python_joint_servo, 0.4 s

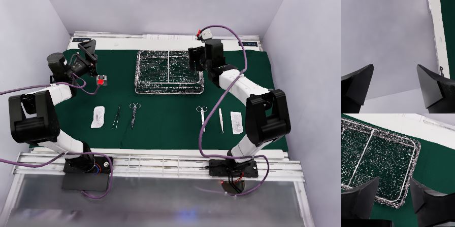R joints 19 92 62 2 0 0, 444 -151 166, 83 29 -47, 34 -94 1, 60. L joints 13 88 42 34 50 111, 447 299 217, 79 -60 -14, 2 24 -97, 86. Camera -185 -47 869, 45 1 -89, 3 -100 0
right.servo_j([0.333, 1.605, 1.078, 0.035, -0.006, -0.005])
right.gripper.move(0.060)
left.servo_j([0.231, 1.538, 0.733, 0.599, 0.865, 1.931])
left.gripper.move(0.086)

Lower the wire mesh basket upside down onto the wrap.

right.servo_j([0.335, 1.599, 1.094, 0.099, 0.002, 0.001])
left.servo_j([0.234, 1.550, 0.729, 0.578, 0.859, 1.929])
